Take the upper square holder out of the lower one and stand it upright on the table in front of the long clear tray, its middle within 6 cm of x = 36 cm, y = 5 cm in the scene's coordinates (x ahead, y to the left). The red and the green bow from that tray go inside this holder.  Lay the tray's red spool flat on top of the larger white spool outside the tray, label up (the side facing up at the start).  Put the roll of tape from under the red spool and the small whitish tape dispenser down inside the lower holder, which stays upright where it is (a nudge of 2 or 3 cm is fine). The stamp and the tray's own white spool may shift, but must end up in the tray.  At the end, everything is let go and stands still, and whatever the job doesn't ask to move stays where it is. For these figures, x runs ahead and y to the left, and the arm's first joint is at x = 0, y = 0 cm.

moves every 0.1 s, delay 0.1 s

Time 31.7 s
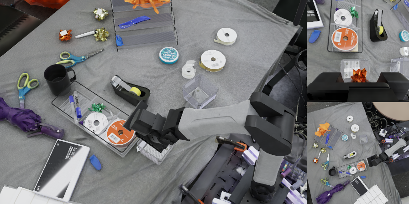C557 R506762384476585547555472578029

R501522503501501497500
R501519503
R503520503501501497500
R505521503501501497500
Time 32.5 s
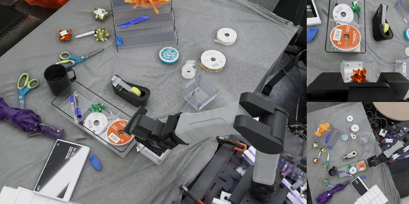C557 R505769384475585547556473578029

R505515502501501496500
R506513502501501496500
R506512502501501496500
R507512502501501495500
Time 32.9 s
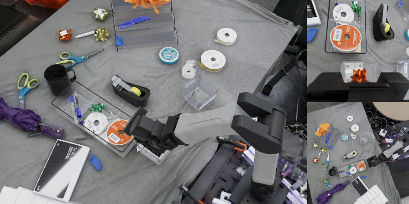C557 R504770384475584547556473578029

R507511502501501495500
R507510502501501496500
R505505502
R502501502
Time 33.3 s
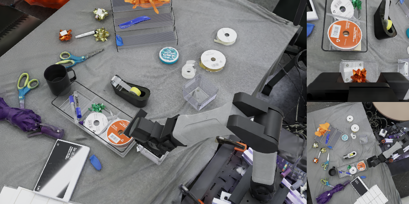C557 R506773384478585547555471578029

R500499502
hold
hold
R499500500500500500524
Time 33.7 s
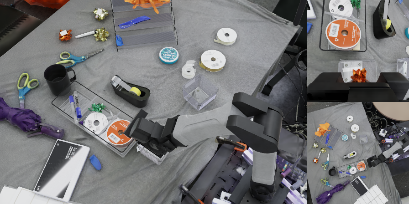C557 R506773384478585548556470578029

R499500500499500500524
R499500500499500500515
hold
hold
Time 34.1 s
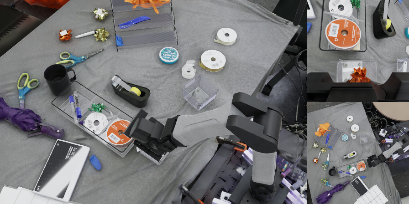C557 R506773384478585549556470577053

hold
hold
hold
hold
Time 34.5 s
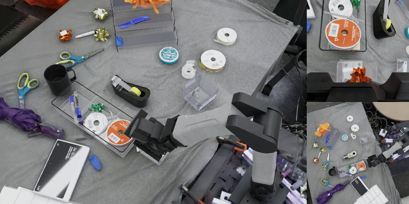C557 R506773384478585549556470577053

hold
R499499500
R499499499
hold
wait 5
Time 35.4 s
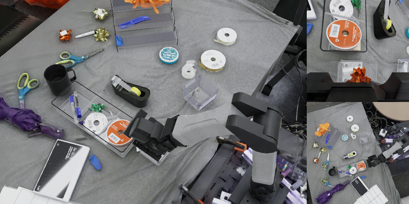C557 R506773384478585548555470578053

R501488500
R501476500
R499458501
R498444502
R488447510500500505507
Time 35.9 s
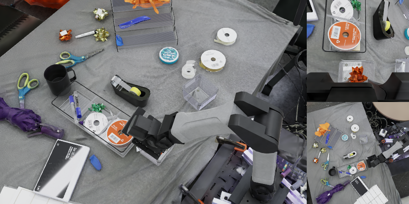C557 R505768384479586547555470578053

R480459517499500508507
R479476519497499507505
R478490521496498506500
R474500522495497506500
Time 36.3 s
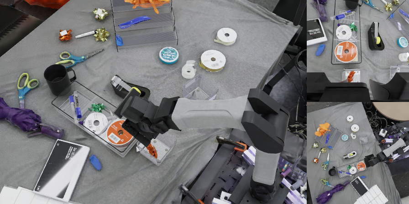C557 R496754389470583547559478577061

R469506522495496506500
R477505516497497505500
R471501519498497508500
R466498522498496510500
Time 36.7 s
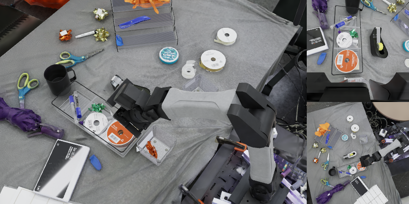C557 R489755395467585542560484578061

R458497529498497512500
R468498524500497510500
R469498522500497510500
R467499522499497510500
